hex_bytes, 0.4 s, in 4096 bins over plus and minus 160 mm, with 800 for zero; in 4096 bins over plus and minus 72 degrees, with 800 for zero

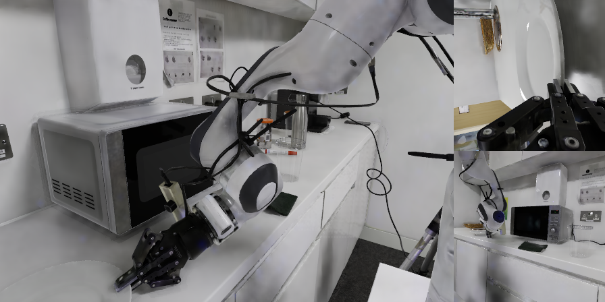R -173 361 423, -78 36 -50, 31 93 19, 6. Camera 395, 0 29 96, 100 0 0

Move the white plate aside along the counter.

65B76954685F801801FFD
